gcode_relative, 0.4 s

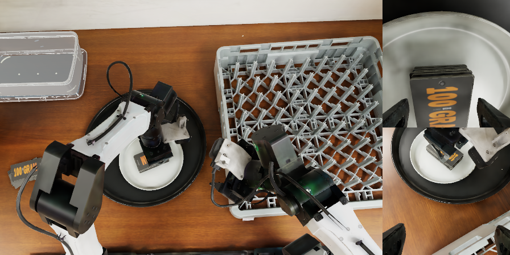R 201 -69 192, 30 60 -74, 89 -45 0, 78. L 294 98 47, -10 -1 -99, -92 -37 10, 60. Camera 23 -7 900, 37 1 -93, -3 -100 -2

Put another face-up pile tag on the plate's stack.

T2 G91 G1 X12.0 Y22.2 Z36.7 A-3.0 B-5.6 C11.7 S60.4
